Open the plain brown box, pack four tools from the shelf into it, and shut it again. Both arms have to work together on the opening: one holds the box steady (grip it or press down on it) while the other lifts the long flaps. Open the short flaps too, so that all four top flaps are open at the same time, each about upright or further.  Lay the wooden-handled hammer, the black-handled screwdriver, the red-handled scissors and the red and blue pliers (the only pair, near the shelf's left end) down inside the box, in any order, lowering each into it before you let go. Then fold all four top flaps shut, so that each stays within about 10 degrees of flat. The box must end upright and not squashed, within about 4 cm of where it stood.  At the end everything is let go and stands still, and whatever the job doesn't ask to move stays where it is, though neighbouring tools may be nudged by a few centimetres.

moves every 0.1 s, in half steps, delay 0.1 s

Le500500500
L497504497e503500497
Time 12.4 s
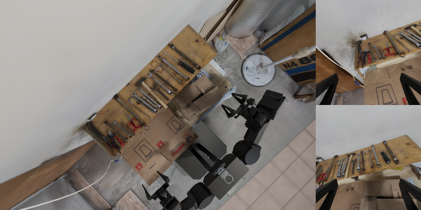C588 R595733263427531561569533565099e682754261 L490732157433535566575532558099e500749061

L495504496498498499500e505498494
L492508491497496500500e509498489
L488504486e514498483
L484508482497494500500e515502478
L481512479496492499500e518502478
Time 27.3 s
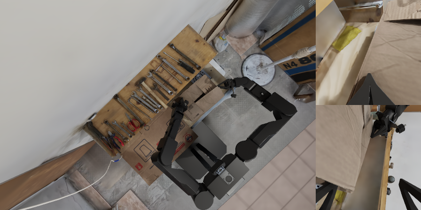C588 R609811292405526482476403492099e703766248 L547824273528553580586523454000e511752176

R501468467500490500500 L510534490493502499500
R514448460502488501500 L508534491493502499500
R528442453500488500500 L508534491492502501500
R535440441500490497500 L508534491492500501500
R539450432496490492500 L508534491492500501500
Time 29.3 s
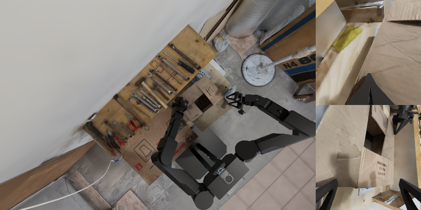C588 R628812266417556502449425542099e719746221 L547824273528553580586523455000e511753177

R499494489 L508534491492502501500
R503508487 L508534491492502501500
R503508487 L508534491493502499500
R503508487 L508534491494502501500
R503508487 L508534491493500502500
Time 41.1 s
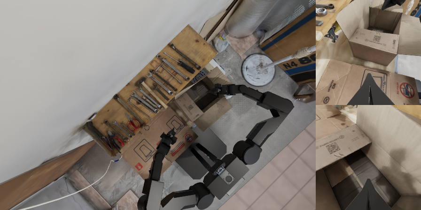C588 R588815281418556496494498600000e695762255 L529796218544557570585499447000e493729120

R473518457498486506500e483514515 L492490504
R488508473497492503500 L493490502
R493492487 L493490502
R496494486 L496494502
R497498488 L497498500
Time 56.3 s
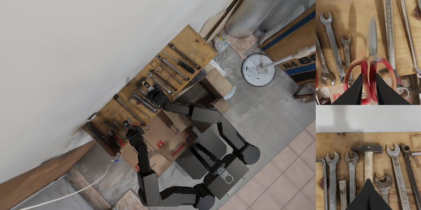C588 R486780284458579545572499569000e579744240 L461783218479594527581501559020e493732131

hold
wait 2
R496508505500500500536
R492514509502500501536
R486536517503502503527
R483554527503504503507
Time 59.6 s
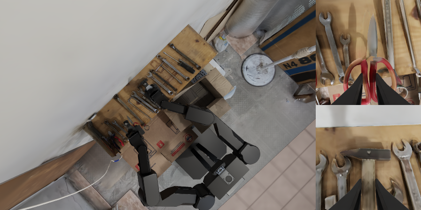C588 R483791288460579545574499567021e573752238 L462783219480594527581500559020e493732131

R510436485505494504490
R500462490502496504490e514486508
R498472496
R500476500
R502480501
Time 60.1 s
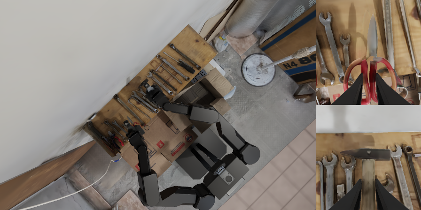C588 R485783285458578546573499569021e578747240 L462783219480594527581500559020e493732131

R502480501
R502482504
R502482504
R502482501
R500486500
R498494499
hold
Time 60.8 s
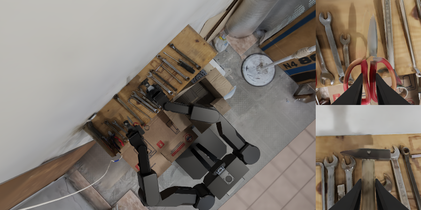C588 R485781286457578546573500568021e580746241 L462783219480594527581500559020e493732131

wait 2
R518502494501490498490
R539502490501480498490
R581500483501460498490
R610496475501446498490
R629498460500436497490
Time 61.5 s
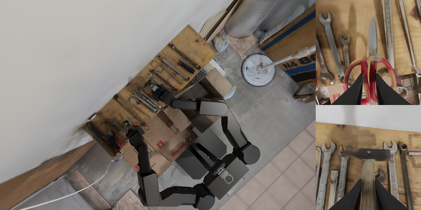C588 R495782285451578538559498581021e594745252 L462783219480594527581500559020e493732131

R634502451500434497490
R632504447500434497490
R633502453498436499490
R632500463500438500490
R635498470500440500490
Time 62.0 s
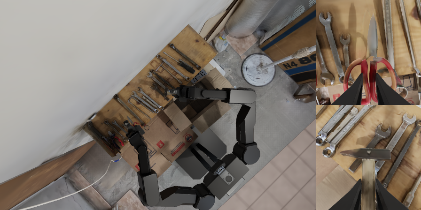C588 R529783275441580503503498600021e635748268 L462783219480594527581500559020e493732131

R619516470498446499490
R602534475498452499490e577544503
R568576475497460497490e542554508
R542614477495468496490
R525634482498474493490
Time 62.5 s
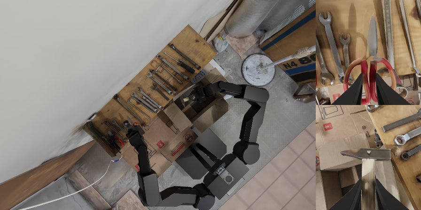C588 R554790268445580477458497591022e656756270 L462783219480594527581500559020e493732131

R518636481497480495490
R515638491495488493490
R512634497495496493490
R507628501497500495490
R506626502497502495490
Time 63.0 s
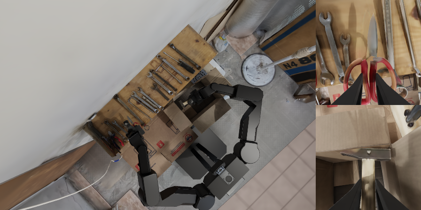C588 R557820264449581469445497583022e654769272 L462783219480594527581500559020e493732131

R505626504497502495490
R503626503497502495490
R497620500497502495490
R498614499
R499596502
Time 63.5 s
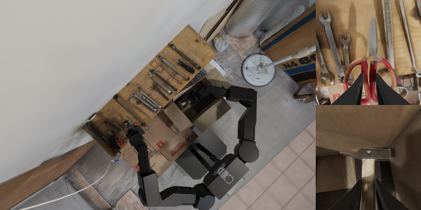C588 R558847265450581469445498583022e651780272 L462783219480594527581500559020e493732131

R502582501
R500562503
R502550501
R503538500
R503532497
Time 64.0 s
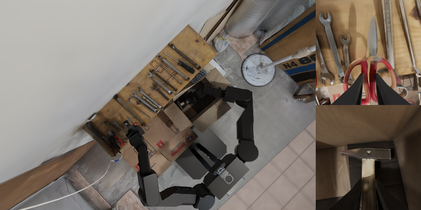C588 R558860266450581469445499584022e648787272 L462783219480594527581500559020e493732131

R503526497500502497517
R503522497500500497517
R502520494498500499515
R503520497
R504522495
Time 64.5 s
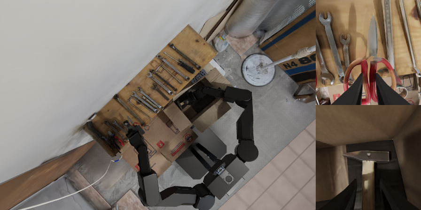C588 R557860266449580469446498584036e648788272 L462783219480594527581500559020e493732131

R507522495
R505518497
R503510500
R499506502
R500504500
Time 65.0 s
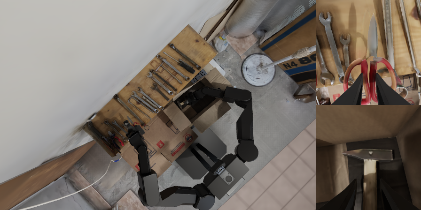C588 R558863265450581469446499584036e648789272 L462783219480594527581500559020e493732131

R501504498
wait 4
R502490501
R500478500
R500444500
R496414499
R494374501 L506500502
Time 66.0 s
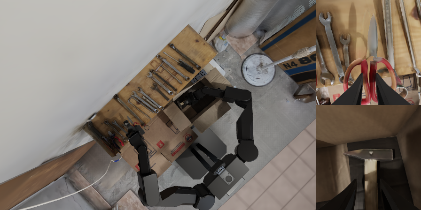C588 R558860265452582469447501585036e648787272 L462783219480594527581500559020e493732131

R497360500 L513500503500504500490
R498354496502496504500 L548502513500514500490
R497352495502496504500 L582502522500524500490
R498356496503498505500 L623504535498538499490
R503360500505502504500 L647506544500544500490
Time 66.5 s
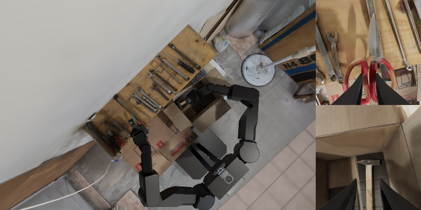C588 R557828266452582468447502585036e653773272 L471783221483594529586500551020e494731131

R516368515506518499500 L665508550499548502490
R524376527505530497500 L666510546497550500490
R540388537503544493500 L659508545497548500490e513508551
R545396543506556489500 L654508544500544500490e513512557
R539404547506556489500 L656518546500546497490
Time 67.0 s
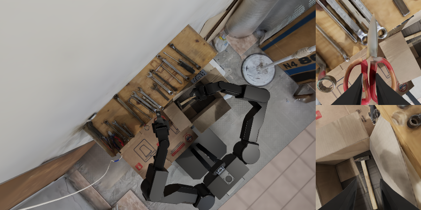C588 R561799276449585486477502597036e661759270 L507782232493594535599501516020e498729140

R530410549505552491500 L658530540494546498490
R501434570502546488500 L654524541497544497490
R474452590500542490500 L652524540498546499490
R446470615498544490500 L637542541497544497490
R441476627498544490500e385450500 L621558544497544497490e532550588
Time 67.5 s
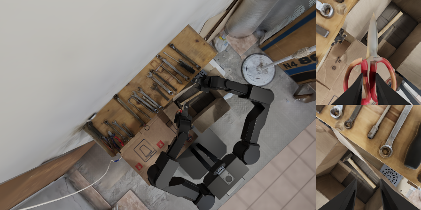C588 R563784293458590508521501598036e658750267 L544785243507594534597501476020e506731157

R445478635498546490500e373450493 L596580549497540497490e528570587
R451472635498546490500 L586594549497538495490
R462476608497538495500 L571602546497536497490
R474482584500530497500 L561608542496532499490
R497498549500518497500 L537618530496518499490
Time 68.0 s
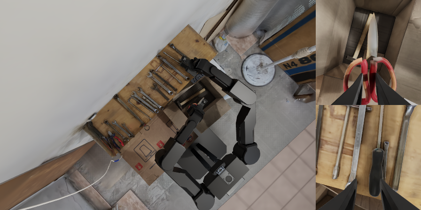C588 R548779320469593519550499587036e629742266 L568803253520593529581501441020e514744175

R510506526498510499500 L521620519496508499490
R508502506e493484492 L506624505e499592527
R506502505e492482491 L500626500e494598521
R512492510 L508628493494500495490
R505476507 L504624495
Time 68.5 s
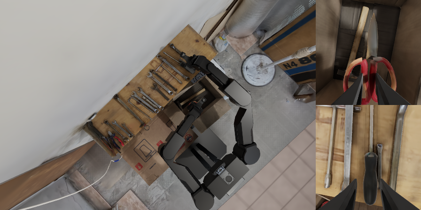C588 R549782324473594518555499584036e622742264 L572830257523593528576501435020e517763184

R500484500 L503618497
R498494499 L505616494e510588510
L505598494e506580505
Re492484491 L509582492495498496490
Re490482490 L507554498
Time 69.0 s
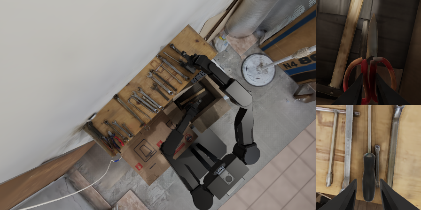C588 R549779324470594518555501584036e623740264 L572854257522594526576500435020e518779186

R506500505504502495500 L504544498
R497502497 L505536497
R495504496 L506532492e503532500
R495504496 L508520493498500499517e500528497
R497502497 L512514494498498496517
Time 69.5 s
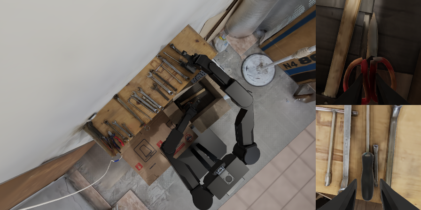C588 R550779325472594520555499583036e622738263 L571860257521594527576501435020e519784186

L505510497498500499515
L505508497
Re495490493 L505508497
Re495490493 L504508498
R503496503 L504508498
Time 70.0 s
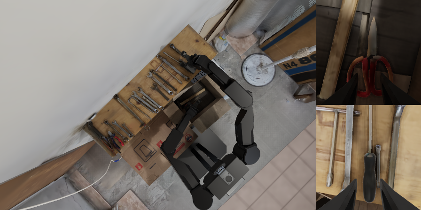C588 R549780324471594519555501583036e621738262 L572861257522594526576500435035e519786186

L503504500
hold
hold
hold
hold
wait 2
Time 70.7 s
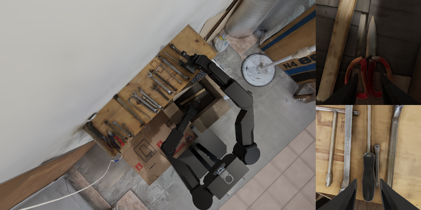C588 R549779324472594519555499583036e621737262 L573862257522594526576500435035e519786186

hold
hold
R502508501508500493500 L500490500
R503518503517500488500 L500478500
R500538497525498482500 L500446500
R494556488526494477500 L500416500
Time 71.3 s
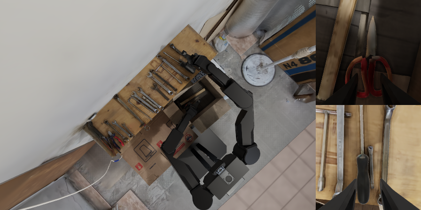C588 R550780327476593529558490581036e621737262 L573860256522594525577499436035e519785186

R493566487515494481500 L496378505e474446484
R489564491507496488500e496534515 L492366504e471442482
R487556497502498494500e495542516 L490362502
R480564487493496499500 L489358501
R489544494 L484356500506498499500
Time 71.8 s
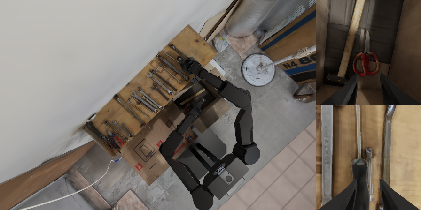C588 R548790328485590541555474579036e620740263 L574833257522594524576498435035e515774184

R491536495 L477364497506494499500
R494538495 L445378482504482501500
R497534497 L422384473504470501500
R498518499497498500463 L394394459504462501500
R498512499497500500463 L385400451507458501500e443420408
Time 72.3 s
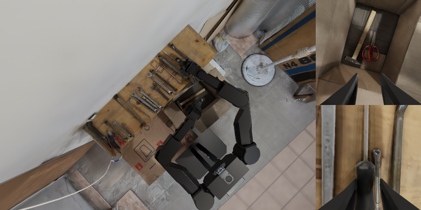C588 R547795327485591539554474580031e618742263 L563805254518594529586499449035e509757175

R502512501498502499475 L383406445507458501500e448418402
R500512500498500499475 L376410444505456507500
R498512499497500500475e504516508 L380440439500458503492
R498512499e505516507 L380458439502460501492
R501512498 L375474435500460500495e468462405
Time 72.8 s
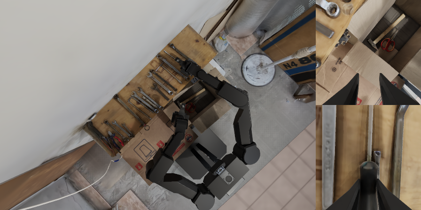C588 R546795327484591539554475580025e618743264 L534786242506593537599499486030e497744154

R504510498 L372484433499462502500e474464405
R503500497 L363490431498460506500
R501490496 L367494432499460502500
R510464490 L367494432499460502500
R517438485 L365488432499458502500e490480426
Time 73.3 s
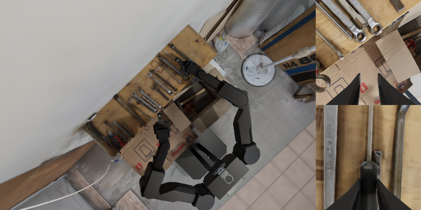C588 R546795327485591538554475580025e619743264 L503784228494593535598499520027e490740135

R519416479 L360486434499458502500e497476433
R523398478506498505490 L357484432499456502500
R518420481506498505490 L357488432500456500500
R513448484 L359490430500456500500
R504472488 L357486429502454501500
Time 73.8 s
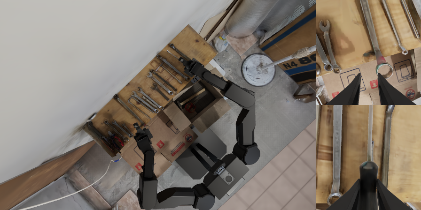C588 R551783323486591538555475580025e624737263 L472783213483594530586500551027e488738122

R502474494 L357484429502454501500
R501470498 L363484431500456500500e506484487
R503470500e506480492 L367486432500458500500e508482496
R503470500e505480491 L399484444502466501500
R506470502507500501490 L429484461502476501500
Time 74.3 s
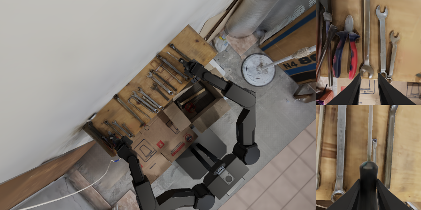C588 R551783322485592537554477581025e625736262 L441783199474594521564500577027e488738119

R500482500 L466490478502488501500
R500496497 L486494489
L498496496
R500496500 L498496496
R502496501 L498496496
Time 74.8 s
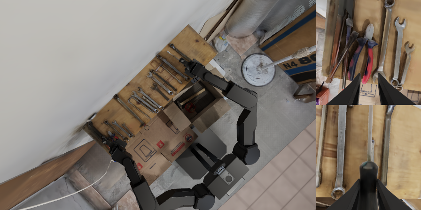C588 R551780321485591539554475581025e626735262 L434781195472594520557500582027e488738120

L500496497
L500496497
L500494497
L500494497
L500496497
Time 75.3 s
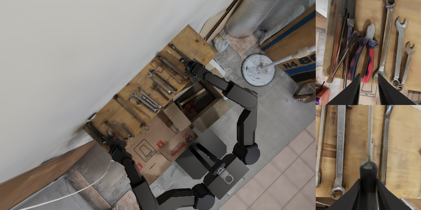C588 R551780322485591539554475580025e626734262 L434781195472594519557500582027e488738120

hold
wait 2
R511502483497490500490 L497510503
R523502468494480501490 L495518506500502500500
R550504435490460500490 L490540510
R563506409487446500490 L486560514498502496500
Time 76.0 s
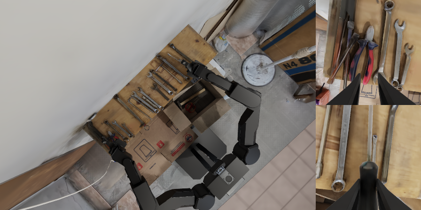C588 R555780318481592535545476586025e634734262 L433781196470593521558500582027e488738120

R573506387486438502490 L486574514497502495500e492524529
R572504378486434502490 L488566518e495522532
R572502375486432502490 L488548511
R574502380486432504490 L491546511
R568514393488438503490 L494542508
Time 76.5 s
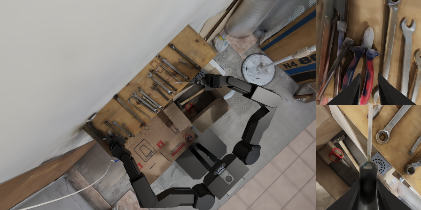C588 R575783291470595507492490599025e662738262 L430793199472594521559500581027e487742124

R564526405489444501490e561520488 L495534509
R544560430492454501490e535522495 L497524507
R535592454493466499490 L499520507
R527624473494476495490 L501516506498500499473
R523640478493480492490 L501514506498500499473
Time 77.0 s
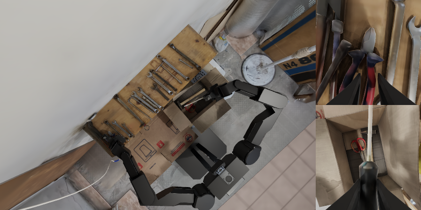C588 R586795273467594488452495588025e674745261 L429797200472594520559500581021e486744126

R515632481492486494490 L501514506498500499485
R508624486494492495490 L502514504498500499485
R506620492495496496490 L500514503500500497485
R503614493 L502514504
R501610493 L499516502
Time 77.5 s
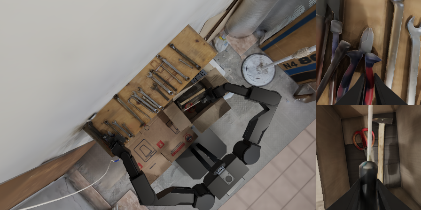C588 R589826271471594482444499583025e672756266 L429797200472594520559500581016e487744126

R499610494 L502516501e502498507
R498606496 L506514499e502496504
R494600498e469552516 L510512498
R493580505e474546513 L520510498
R495566506 L528506497
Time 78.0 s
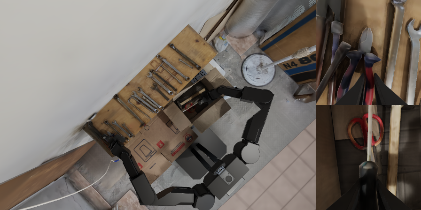C588 R590852269472594481443500582025e667766269 L429797200471593521557499582015e487743126

R495546509 L535496495496506499490
R494536508 L535486495497506497490
R494526508 L529464490
R494518508 L523438485
R494510508503500500517 L519414477
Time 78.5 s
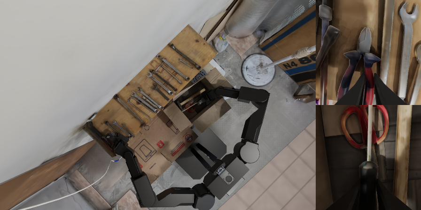C588 R590860269472594480444500583025e664771270 L436796199474595518559501581015e488741124

R497510507503500500517 L519404469506500505490
R496508505501500498515 L514430473
R497510503 L511456480
R496510502 L504480488
R497508503 L499484492
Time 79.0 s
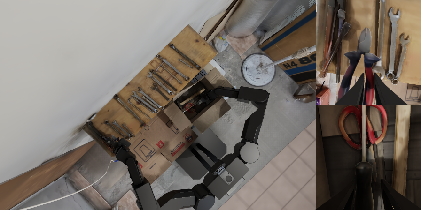C588 R590860270471594481444500583040e664771270 L440782196473594520560500580015e490734118

R499504504 L496482492
R502502504 L496482492
L496482492
L496482492
L495486493
